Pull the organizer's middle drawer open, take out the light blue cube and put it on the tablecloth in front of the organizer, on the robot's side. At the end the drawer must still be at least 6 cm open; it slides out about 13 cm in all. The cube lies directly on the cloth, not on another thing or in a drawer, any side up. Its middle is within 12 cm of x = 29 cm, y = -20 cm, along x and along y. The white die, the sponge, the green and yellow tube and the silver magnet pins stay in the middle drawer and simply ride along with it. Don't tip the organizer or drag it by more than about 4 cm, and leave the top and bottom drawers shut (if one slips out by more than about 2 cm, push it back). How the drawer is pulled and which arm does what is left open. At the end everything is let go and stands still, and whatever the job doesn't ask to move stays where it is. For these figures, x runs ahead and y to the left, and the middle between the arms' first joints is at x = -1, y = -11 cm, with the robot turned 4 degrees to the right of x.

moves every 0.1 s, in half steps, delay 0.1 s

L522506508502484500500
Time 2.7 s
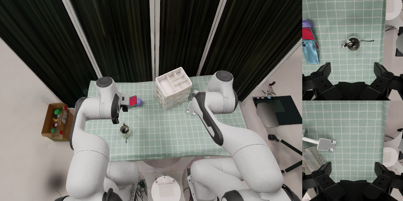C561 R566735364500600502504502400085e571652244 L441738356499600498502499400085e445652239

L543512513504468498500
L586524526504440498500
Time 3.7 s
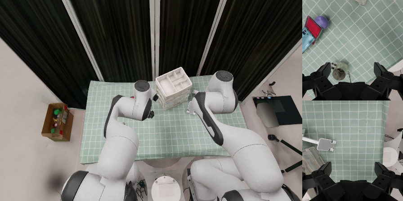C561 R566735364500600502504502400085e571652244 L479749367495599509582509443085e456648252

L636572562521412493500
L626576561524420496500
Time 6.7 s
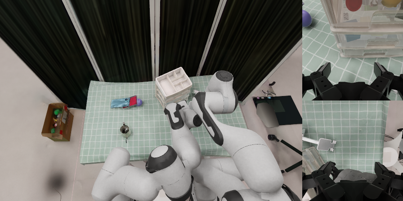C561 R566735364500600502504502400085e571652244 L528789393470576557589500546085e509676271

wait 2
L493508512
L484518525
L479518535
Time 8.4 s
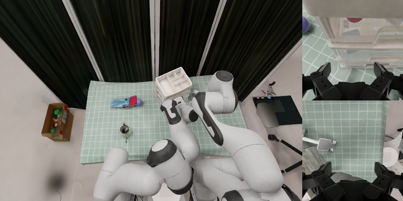C561 R566735364500600502504502400085e571652244 L523791401470576557589501546085e510678277

hold
hold
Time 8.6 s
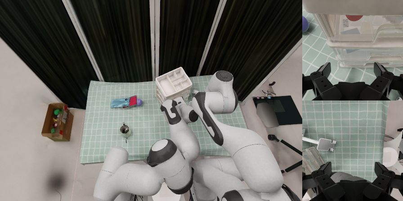C561 R566735364500600502504502400085e571652244 L523791400470577557589501546085e510678278

L497500508
L493500514
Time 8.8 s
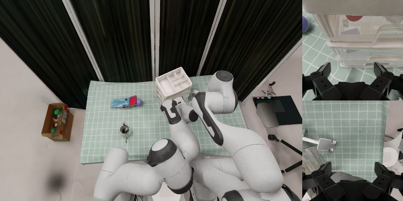C561 R566735364500600502504502400085e571652244 L523791401470577557589500546085e511678278

L493500516
L491500517
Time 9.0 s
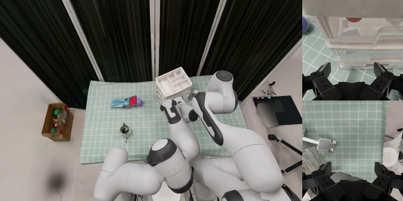C561 R566735364500600502504502400085e571652244 L523791401470577557589500546085e511678278

L493500514
L495500508
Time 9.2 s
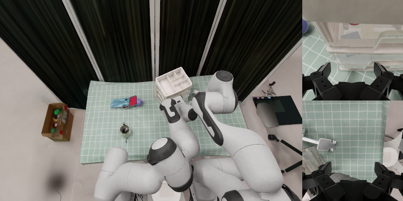C561 R566735364500600502504502400085e571652244 L522791403470577557589500546085e511678279

hold
hold
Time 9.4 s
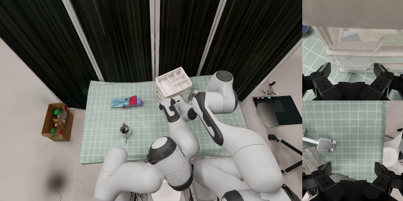C561 R566735364500600502504502400085e571652244 L522791404470577557589500546085e511678280

hold
hold
L500498502500502500477
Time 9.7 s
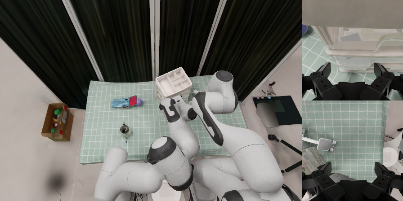C561 R566735364500600502504502400085e571652244 L522791404470577557589500546085e511678280

L500498502500502500477
L498498502500500500478
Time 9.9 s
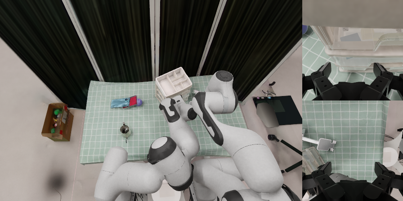C561 R566735364500600502504502400085e571652244 L522791404470577557589500546076e511678280

L498500502500500500494
hold
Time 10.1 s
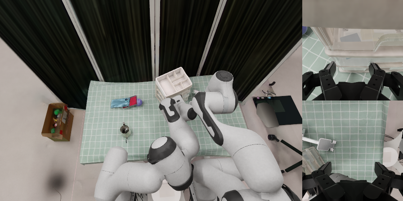C561 R566735364500600502504502400085e571652244 L522791404471577557589500546065e511678280

hold
L498498496
L496498494500502500500
L489498487500508500500
L481498481500514500500
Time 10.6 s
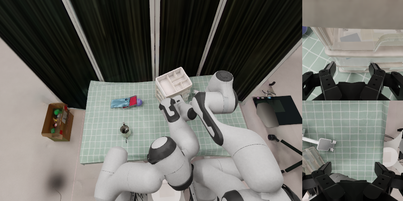C561 R566735364500600502504502400085e571652244 L522791404471577557589500546065e511678280

L472498476500520500500
L464498467498522500500
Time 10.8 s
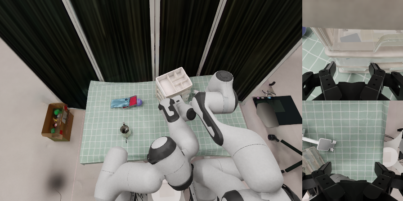C561 R566735364500600502504502400085e571652244 L521791404472576559590500543065e511678280

L463498463498518500490
L463498457496514500490
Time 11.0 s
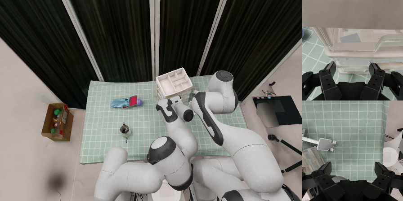C561 R566735364500600502504502400085e571652244 L520791404476575561593500537065e511678280

L469498458494508500490
L475498460494502500490
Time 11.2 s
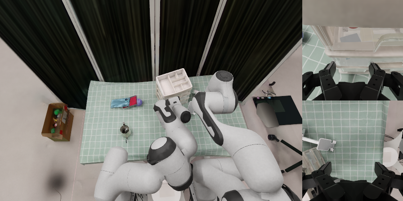C561 R566735364500600502504502400085e571652244 L519791404478575562594500534065e510678280

L481496463492500497490
L482496465492498497490
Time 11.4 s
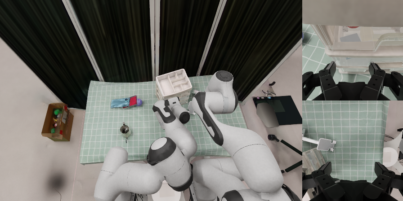C561 R566735364500600502504502400085e571652244 L518791403479575563595500532065e510678280

L482496465492498497490
L482496465492498497490
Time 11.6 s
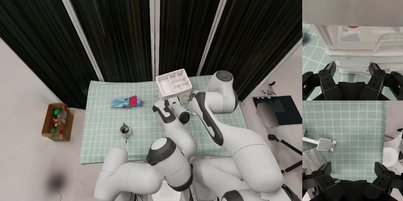C561 R566735364500600502504502400085e571652244 L518791403479575563595500532065e510678279

L482498469494498498490
L484496475494498500490
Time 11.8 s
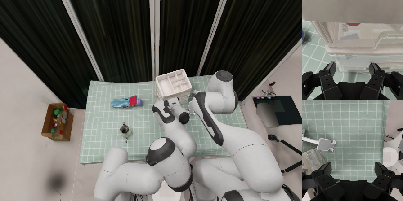C561 R566735364500600502504502400085e571652244 L517791401479575562595500532065e509677279

L489496487
L496496498
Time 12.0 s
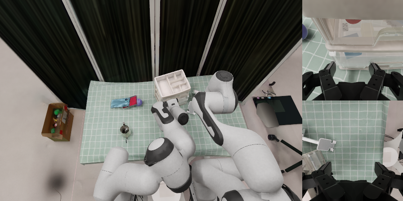C561 R566735364500600502504502400085e571652244 L516791399479577561595500532065e508675278

L502496506
L505496508
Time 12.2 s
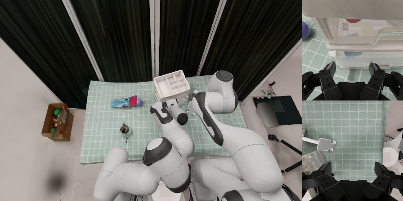C561 R566735364500600502504502400085e571652244 L515791398479577560595500532065e507674278

L505496510
L505496510
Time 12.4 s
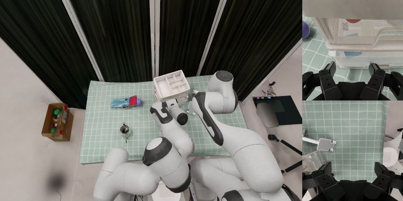C561 R566735364500600502504502400085e571652244 L515791398479577560595500532065e507673278

L505496510
L505496510
L505498510
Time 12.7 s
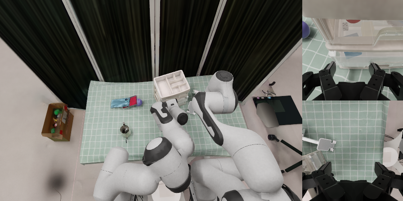C561 R566735364500600502504502400085e571652244 L515791398479577560595500533065e507673278

L505498508
L503498508
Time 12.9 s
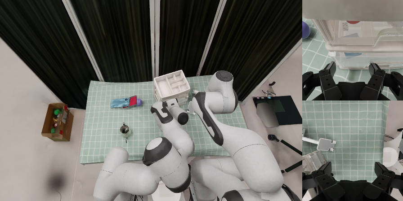C561 R566735364500600502504502400085e571652244 L515791398478577560594501533065e507673278

L503500508
L504500506
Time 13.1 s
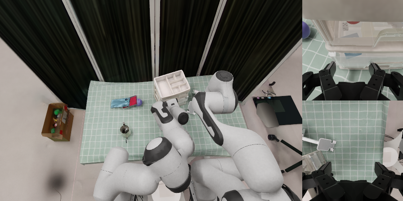C561 R566735364500600502504502400085e571652244 L515791398478577560594501533065e507673278

L504500498
L505500488
L510500473
L515500457
L523500435
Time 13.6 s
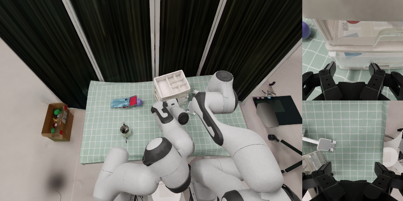C561 R566735364500600502504502400085e571652244 L515791398478577560594501533065e507673278

L530500418
L533502406
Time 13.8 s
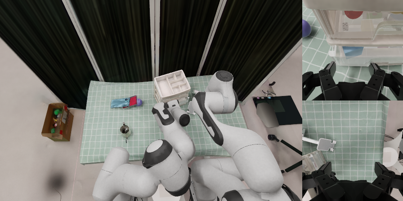C561 R566735364500600502504502400085e571652244 L517791394478577560594502533065e507673274

L535502398
L531504402
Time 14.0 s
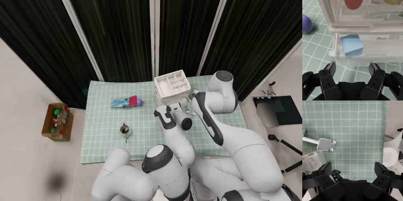C561 R566735364500600502504502400085e571652244 L519790389477577560594502533065e506673269

L528504410
L522504423
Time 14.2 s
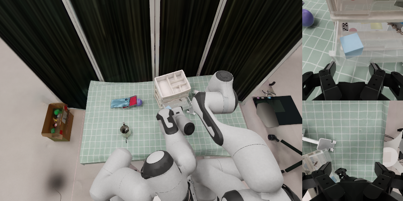C561 R566735364500600502504502400085e571652244 L522790382477577560594502533065e505672264

L517504437
L511504453
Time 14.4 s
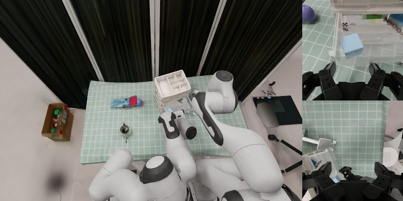C561 R566735364500600502504502400085e571652244 L524791377477577560594502533065e504672260

L507502462e493506463
L504502474e496506472
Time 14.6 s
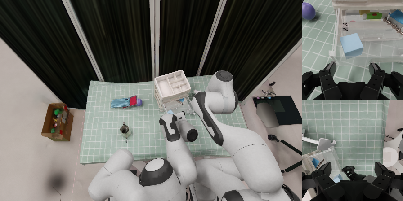C561 R566735364500600502504502400085e571652244 L525791374478577560594502533065e503672257

L499502480
L495502486
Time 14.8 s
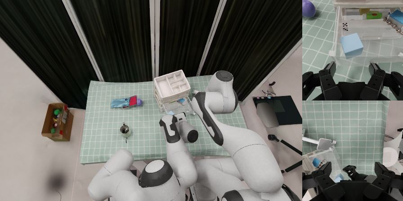C561 R566735364500600502504502400085e571652244 L526791373478577560594500534065e503672256

L493502489
L493502489
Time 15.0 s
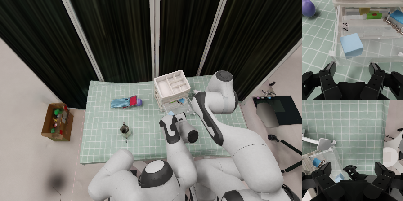C561 R566735364500600502504502400085e571652244 L526791373478577560594500534065e503672256

L493502489
L493502491
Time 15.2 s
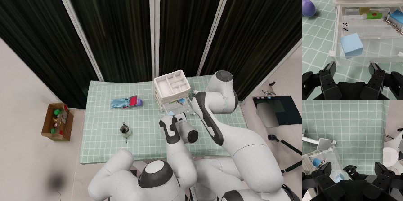C561 R566735364500600502504502400085e571652244 L526791373478577560594500534065e503672256

L494504494
L494502498
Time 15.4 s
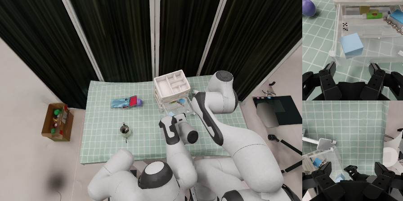C561 R566735364500600502504502400085e571652244 L526791372479577560594501533065e502672255

L496502502
L496500504
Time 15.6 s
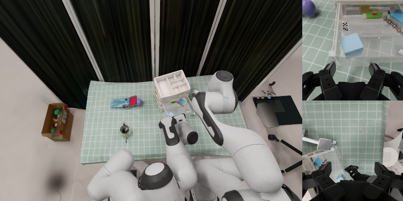C561 R566735364500600502504502400085e571652244 L525791371479577560595501532065e502672254

L498500506
L498500504
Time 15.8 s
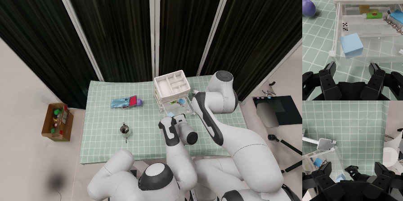C561 R566735364500600502504502400085e571652244 L525791371479577560595501532065e502673254

L500500504
L500500504
L500500504
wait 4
L500502498500498498515
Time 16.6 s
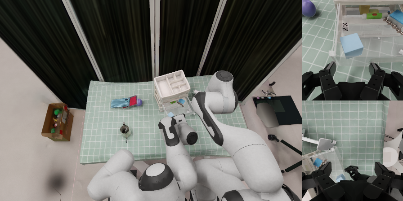C561 R566735364500600502504502400085e571652244 L525791371479577561595501532065e503673254

L502502494500498498515
L507504480500498498515
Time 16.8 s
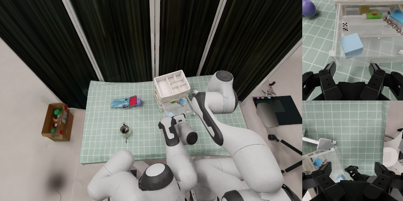C561 R566735364500600502504502400085e571652244 L525791371479577561595501532069e503673254

L513504465500498500506
L513488453484498495500
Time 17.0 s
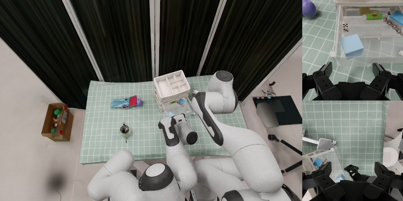C561 R566735364500600502504502400085e571652244 L525791372479577561595500533079e503673254

L510470445469498490500
L488438439455498483500
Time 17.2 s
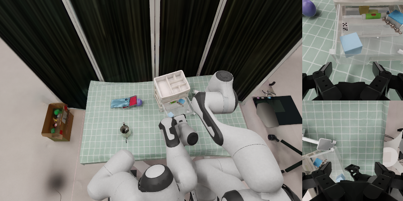C561 R566735364500600502504502400085e571652244 L526789370479577561595500533080e501672252

L473418432441500478500
L471444430443502480500
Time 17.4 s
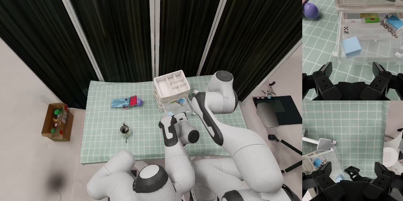C561 R566735364500600502504502400085e571652244 L525782371479579558594500534080e496667252

L442456414433504479500
L420462408429506481500
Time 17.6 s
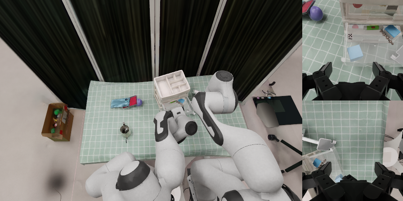C561 R566735364500600502504502400085e571652244 L522773370483585551594498535080e485658255

R492508505500496500500 L392448410429506481500e332438496
R481516511500490500500 L368436410425506479500e348462463
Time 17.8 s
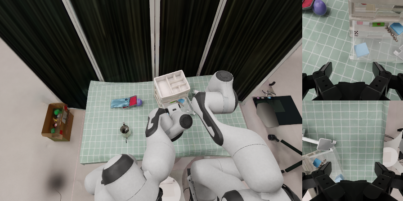C561 R566735364500600502504502400085e571652244 L517769367486590541593498536080e475652257

R460534523500480500486 L348436411423508476500e371480449
R441552536498472500486 L334436416426508475500e396494444
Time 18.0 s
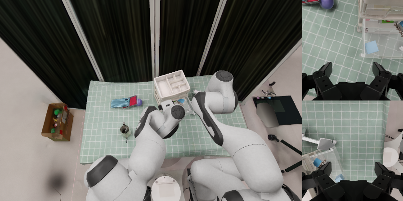C561 R566734364500600503505503400085e571652244 L509764364490596527593499536080e465649256

R416578548496460500473 L323442423445508482500e426514418
R402598557494454500486 L325452429469506490500
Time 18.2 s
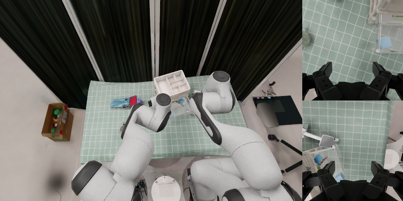C561 R563737367501600504512504401071e571651246 L497758360497599510593499536080e458648252

R393610561492450501474 L334472434486506499500
R393616561492448501486 L339486430492504503500
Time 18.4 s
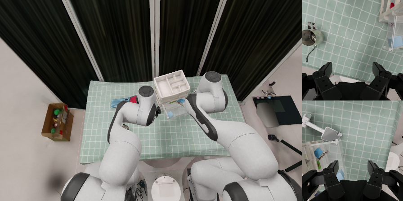C561 R556742370501600504524504403058e572648253 L483751358502600503594497535080e454650246

R395616561492448501478 L330496434494504506500
R397612563492448499490 L316500441493504510500
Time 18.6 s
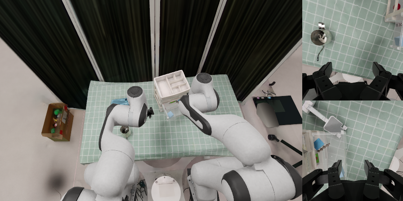C561 R549751374501600504536503407045e571645262 L473748355504600503594495535080e452653238

R404606559492450499491 L335508450491504509500
R410602556492454501500 L361512456491502509500
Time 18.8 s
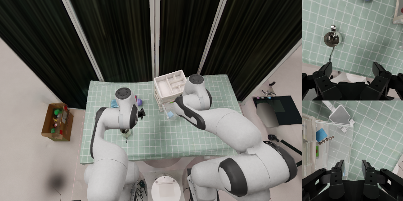C561 R544756377501600503545503411036e570644269 L464747353504600504594495534080e452656234

R426592547494466502500 L410520464489502509500
R439582538494476502500 L446524468489502509500
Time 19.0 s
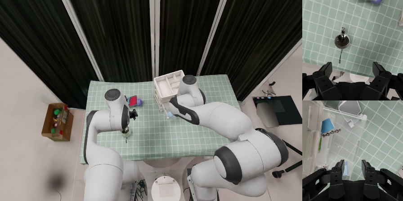C561 R536765381501600502558501418035e567644281 L452745351505600505594494534080e454659230

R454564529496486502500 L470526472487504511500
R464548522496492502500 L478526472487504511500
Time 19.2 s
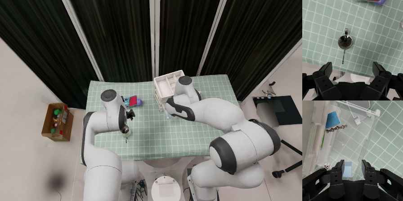C561 R533770383501600501561501421035e565644287 L450745350505600505594494535080e454659229

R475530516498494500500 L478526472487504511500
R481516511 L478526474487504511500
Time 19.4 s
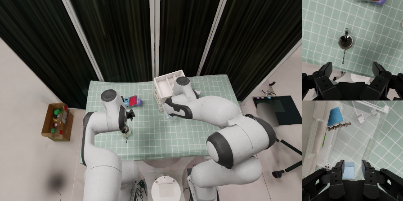C561 R531774384500600500563500422035e564645292 L449745350504600505594495534080e454659229

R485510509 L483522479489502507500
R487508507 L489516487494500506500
